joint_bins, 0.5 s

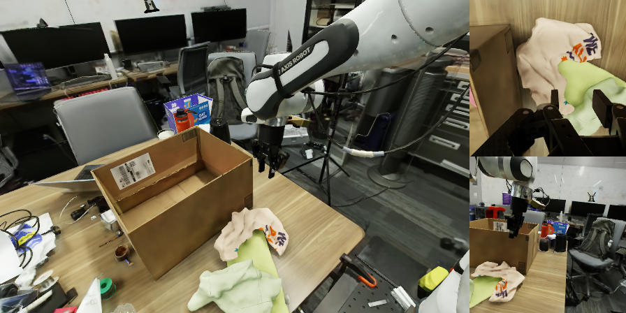R joints 0 2 -4 -129 9 127 -103, 509 -9 283, -5 14 -99, -100 -4 5, 37. Camera 106 387 761, 66 -46 -59, -60 -80 -6

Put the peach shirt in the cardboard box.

127 152 129 127 137 149 99 110
